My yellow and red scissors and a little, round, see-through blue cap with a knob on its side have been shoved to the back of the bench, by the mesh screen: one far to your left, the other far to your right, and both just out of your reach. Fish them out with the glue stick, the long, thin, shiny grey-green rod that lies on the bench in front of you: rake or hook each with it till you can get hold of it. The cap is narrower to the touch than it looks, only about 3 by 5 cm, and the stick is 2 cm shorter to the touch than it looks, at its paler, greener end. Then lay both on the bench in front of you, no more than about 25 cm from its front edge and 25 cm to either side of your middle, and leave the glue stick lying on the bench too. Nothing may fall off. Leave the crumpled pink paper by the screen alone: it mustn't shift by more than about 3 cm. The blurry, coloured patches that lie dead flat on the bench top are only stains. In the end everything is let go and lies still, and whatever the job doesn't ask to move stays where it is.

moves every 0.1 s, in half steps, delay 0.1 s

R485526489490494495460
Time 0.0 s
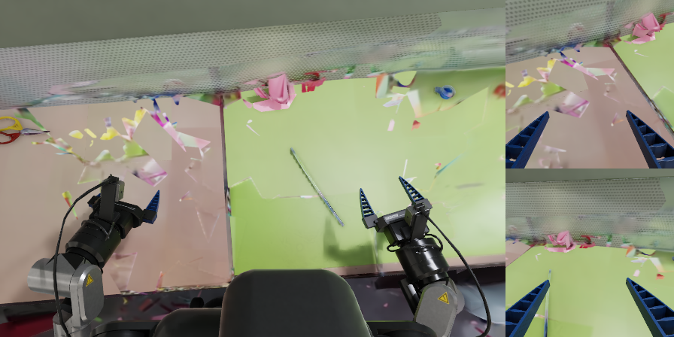C574 R573711302472525593596500529101e566696177 L419714302521558578597499475101e408695187

R471552478479490491460
R452578466469484488460e545474482
R444590461463480484468e554474489
R440598455459478482480
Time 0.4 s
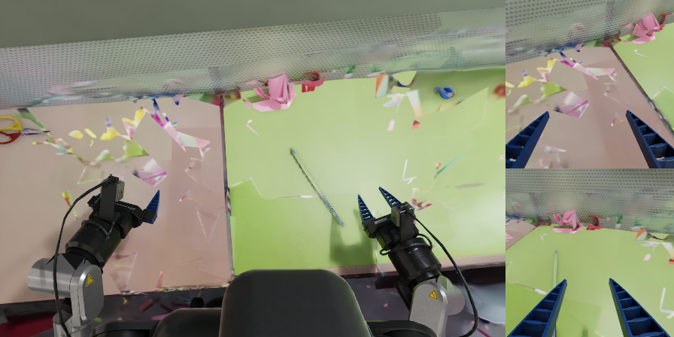C574 R565725297467546582593499537043e570695176 L419714302521558578597499475101e408695187

R440594457461478482492
R444584465469480486500
R450574473475484489500
R467562480484492495500
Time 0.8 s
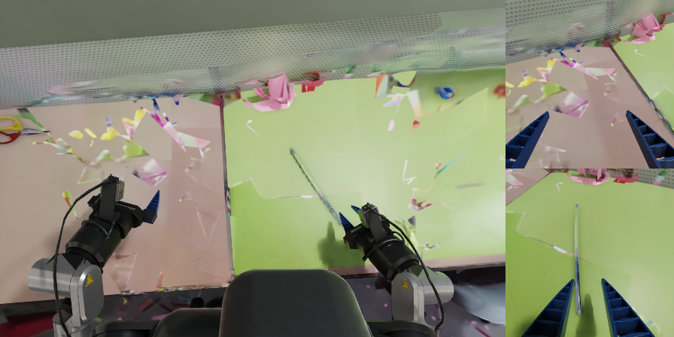C574 R555743289465568564587499549036e574695178 L419714302521558578597499475101e408695187

R477548487494496498500e502498500
R490528493e506494496
R496514492
hold
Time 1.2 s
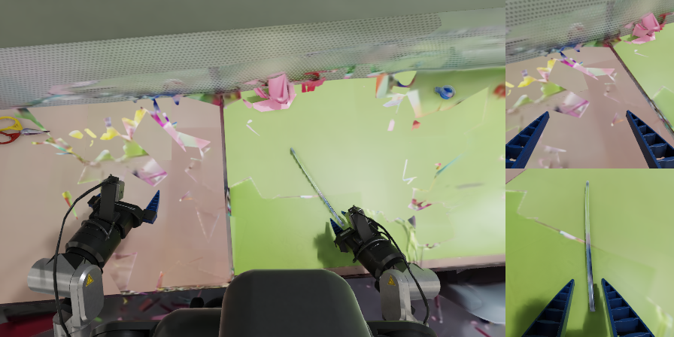C574 R552749288464570562586499551036e574695179 L419714302521558578597499475101e408695187

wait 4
R500504500500500500492
R500506500500500500492
R500508500500500500495
R500508500
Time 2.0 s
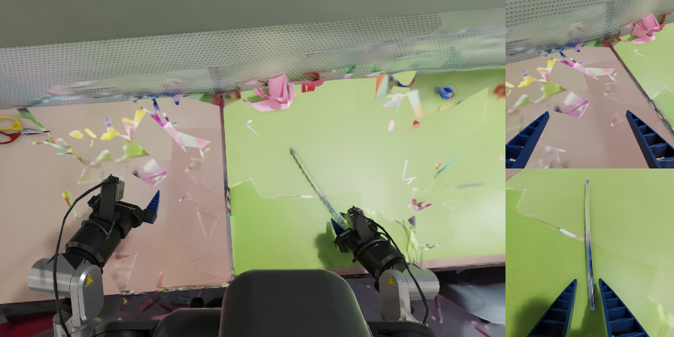C574 R553751287464570562586499551028e574695179 L419714302521558578597499475101e408695187

R500510500
R500508500e512496499
R500508500e512494499
R500510498
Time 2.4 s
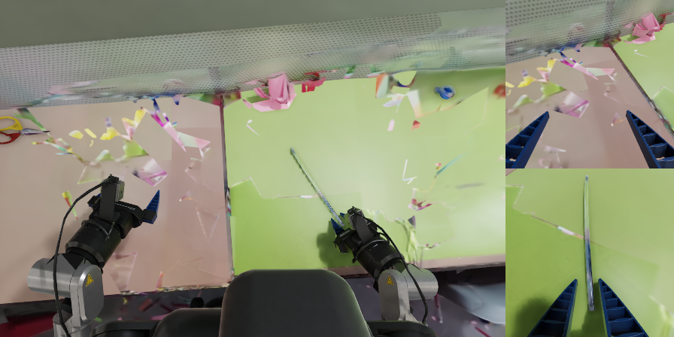C574 R553752287464570562586499551028e575695179 L419714302521558578597499475101e408695187

R498510498
R498510500
R498510500
R498508500
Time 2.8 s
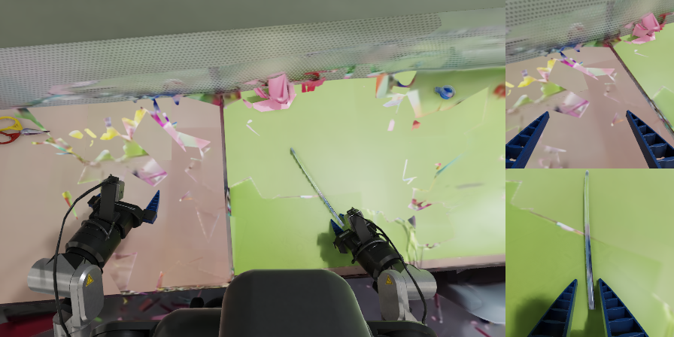C574 R553754287464570562586499551028e575695179 L419714302521558578597499475101e408695187

R500500500
R500500500
hold
hold
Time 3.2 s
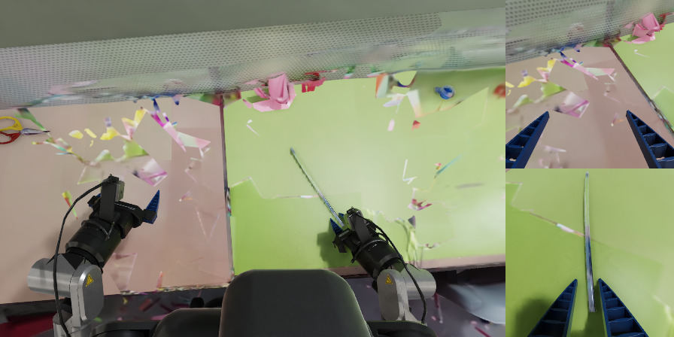C574 R553754287464570562586499551028e575695179 L419714302521558578597499475101e408695187

R502500500502500500488
R502500500502500500488
R500500500500500500477
R500500500500500500483
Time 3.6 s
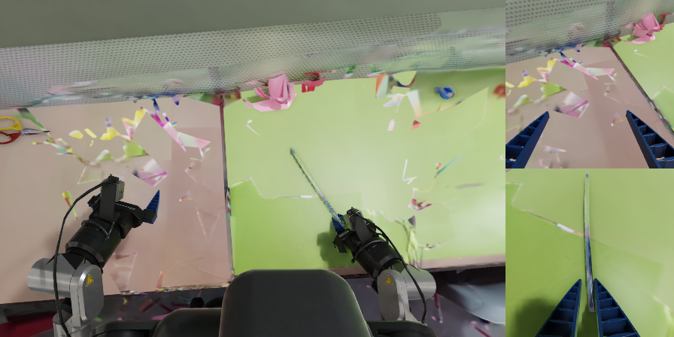C574 R553754287464569562586499551007e575695179 L419714302521558578597499475101e408695187

R500500500500500500494
R500498500500500500494
R500498500500500500494
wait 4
R513474519
R526450539
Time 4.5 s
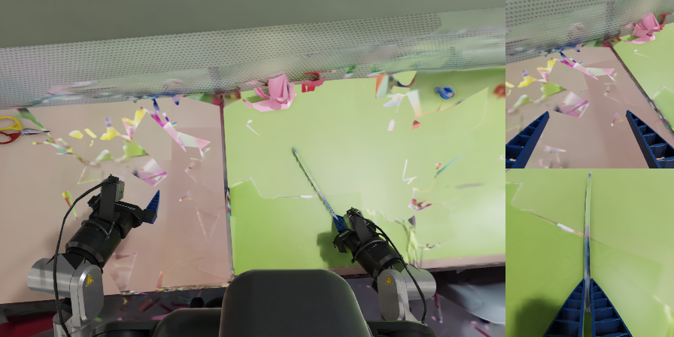C574 R553753288464570561586501551007e577695180 L419714302521558578597499475101e408695187

R561446557506506494494
R589458559507512490494
R611476554505516488494
R619486552505518486494
